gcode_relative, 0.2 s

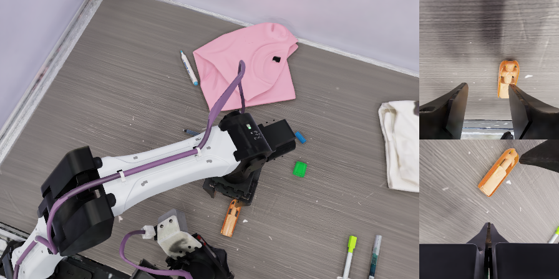R 163 -29 71, 66 3 -75, 61 -60 52, 0. L 277 -4 44, -2 2 -100, 0 -100 -2, 48. Camera 148 -16 740, 32 12 -94, 34 -94 -1

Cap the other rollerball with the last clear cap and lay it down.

T1 G91 G1 X0.0 Y0.6 Z1.1 A0.2 B0.0 C0.3 S0.0
T2 G91 G1 X12.1 Y22.9 Z4.0 A-0.2 B0.3 C-1.5 S48.9
